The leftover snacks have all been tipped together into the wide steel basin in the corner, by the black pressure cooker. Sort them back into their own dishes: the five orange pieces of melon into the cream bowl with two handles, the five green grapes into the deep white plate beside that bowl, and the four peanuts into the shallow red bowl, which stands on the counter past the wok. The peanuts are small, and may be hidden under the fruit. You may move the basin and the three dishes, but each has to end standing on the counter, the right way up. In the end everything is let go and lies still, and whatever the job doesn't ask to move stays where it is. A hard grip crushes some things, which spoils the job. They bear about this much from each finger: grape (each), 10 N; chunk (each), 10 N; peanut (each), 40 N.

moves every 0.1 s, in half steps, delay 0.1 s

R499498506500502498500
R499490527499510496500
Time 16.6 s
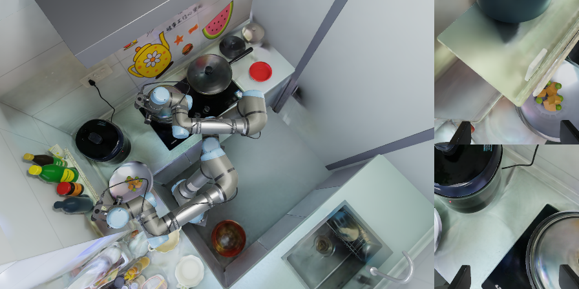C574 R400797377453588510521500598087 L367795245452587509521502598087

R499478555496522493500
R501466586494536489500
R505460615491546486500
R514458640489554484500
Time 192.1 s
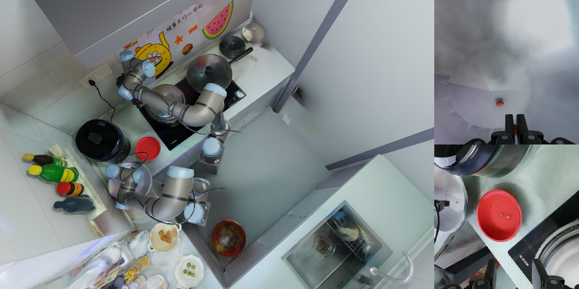C574 R380816399494588453511547587040 L360878298500600500536500593006

L564426562498544500500
L543456540498528500500
L516480517500512500500
hold
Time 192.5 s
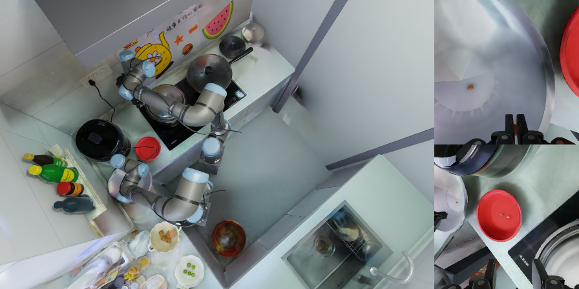C574 R380816399494588453511547587040 L368869305500600500553500585006

hold
hold
hold
L498500502500502502500
L497502513500512502500
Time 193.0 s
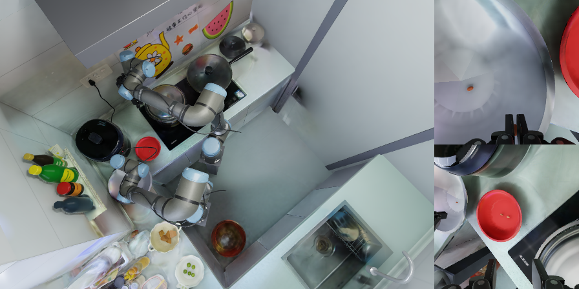C574 R380816399494588453511547587040 L368869306500600500553500585006

L494504530500528500500
L492506549500544500500
L491508563500556500500
L491512573500566500500
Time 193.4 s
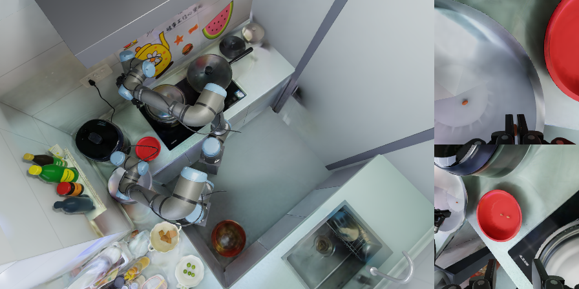C574 R380816399494588453511547587040 L367870313500600500572500569006

L491514584500574500500
L494516591500578500500
L499518596500580500500
L503522595500580500500
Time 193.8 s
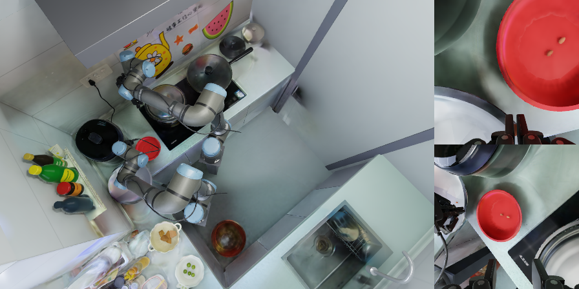C574 R380816399494588453511547587040 L366873329500600500596500527006

L505524593500576500500
L508522588500570500500
L511520582500562500500
L512518567500554500500
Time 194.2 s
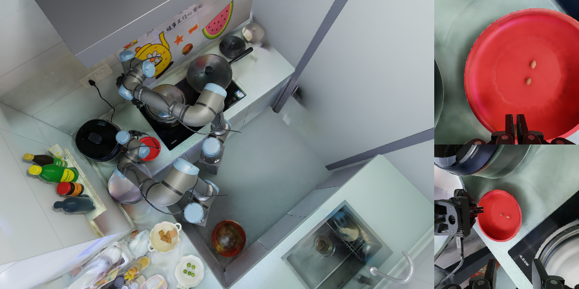C574 R380816399494588453511547587040 L367876345500600500598500481006

L510516551498540500500
L508512531498526500500
L503506516500510500500
L501502504
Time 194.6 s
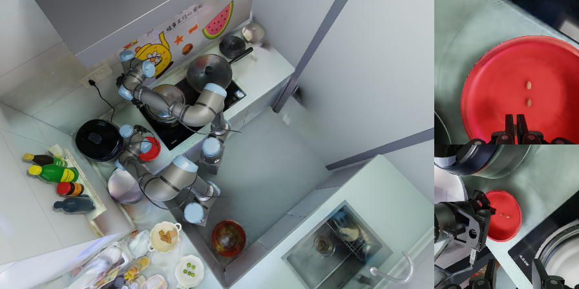C574 R380816399494588453511547587040 L369879352500600500593500463006

hold
hold
hold
L497542505
L498614509
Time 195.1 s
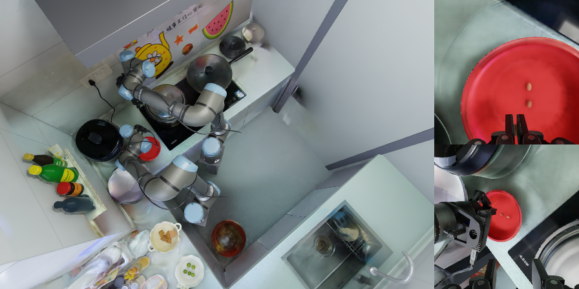C574 R380816399494588453511547587040 L368880353500600500593500463006

L502642508
L505592503
L502528500
hold
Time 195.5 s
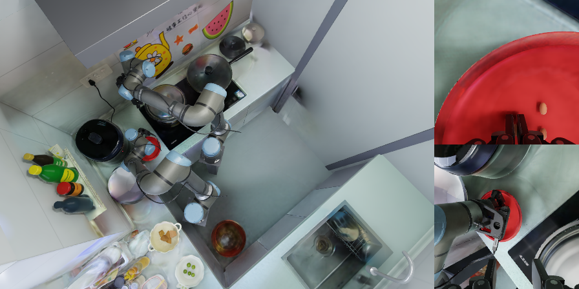C574 R380816399494588453511547587040 L368897353500600500593500463006

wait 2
L502500500500500500508
L502500500500500500508
L500500500500500500508
hold
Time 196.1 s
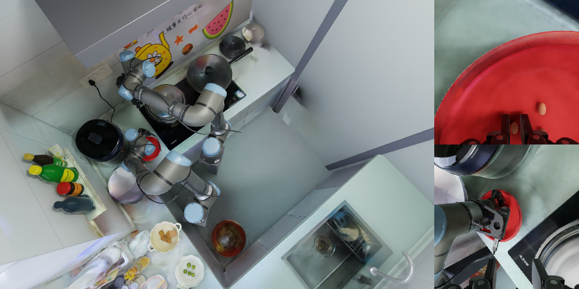C574 R380816399494588453511547587040 L369898353500600500593500463014

L500476498
L499456494
L496420470505494497500
L493400448513486493500
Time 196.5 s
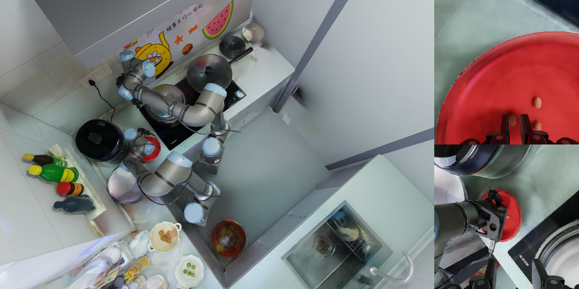C574 R380816399494588453511547587040 L368891352501600501593500464014

L492394422519480492500
L492406412519478492500
L492418400517480492500
L491424396517480492500
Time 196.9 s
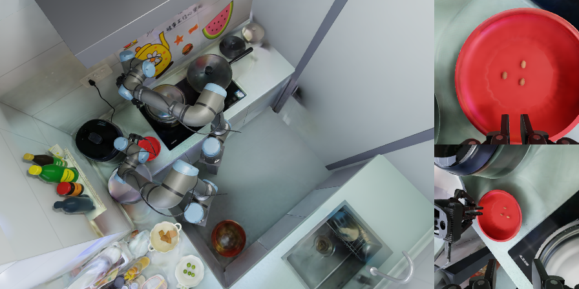C574 R380816399494588453511547587040 L367873336505599513597498476014

L494454432511488496500
L496480472506494499500
hold
hold
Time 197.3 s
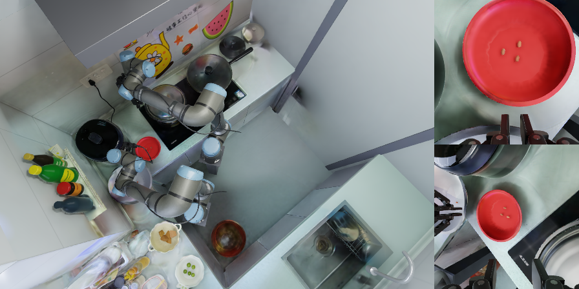C574 R380816399494588453511547587040 L366867328506598518598497481014

L486512454493498504500
L461536351479492508500
L448554259468488511500
L464546277469490508500
L488522382482494504500
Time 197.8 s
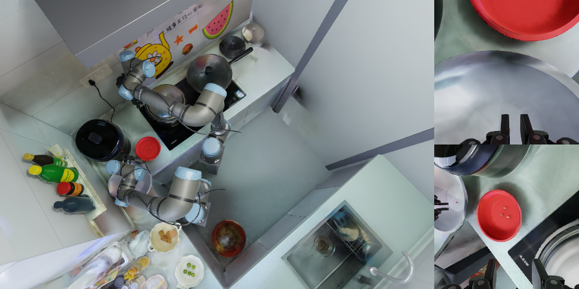C574 R380816399494588453511547587040 L359875294501600502599500487014

L498504470
hold
hold
hold
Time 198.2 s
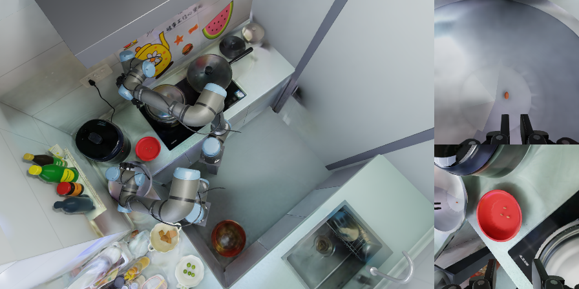C574 R380816399494588453511547587040 L359876290500600500599500488014

L494528501
L486592501
L486650501
L494638499
L500574500
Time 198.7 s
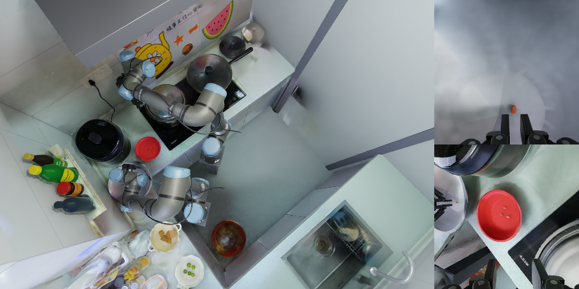C574 R380816399494588453511547587040 L357896291500600500599500488014

L502520500
hold
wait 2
L500500500500500500491
L500500500500500500491
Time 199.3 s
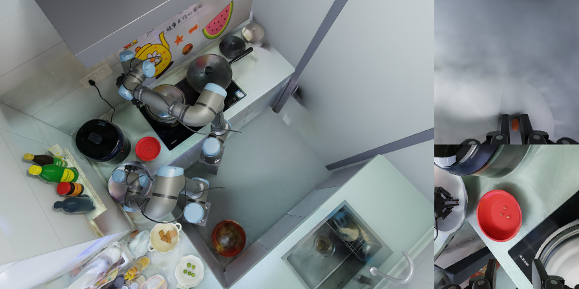C574 R380816399494588453511547587040 L357899290500600500599500488014

L500500500500500500491
hold
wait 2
L502478502
L503456505
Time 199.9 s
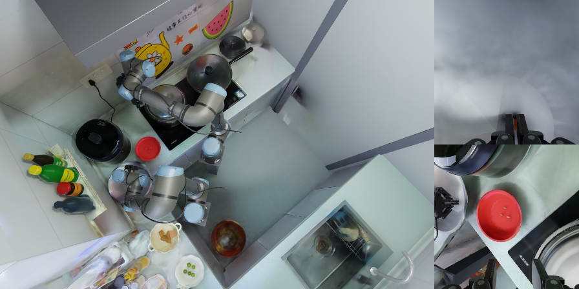C574 R380816399494588453511547587040 L357898290500600500599499488006

L514418528495504505500
L522400547492506510500
L537396570488506513500
L541406579488504513500
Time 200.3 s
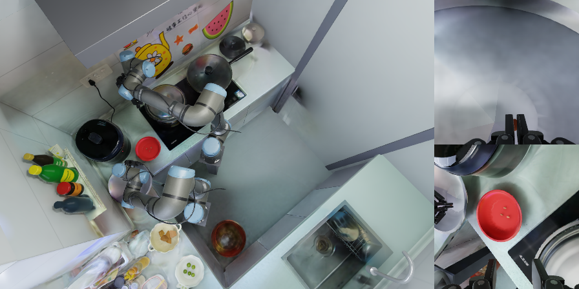C574 R380816399494588453511547587040 L361882298496600496599503485006

L549416590486504513500
L550422592486506513500
L532452559491504508500
L511480524
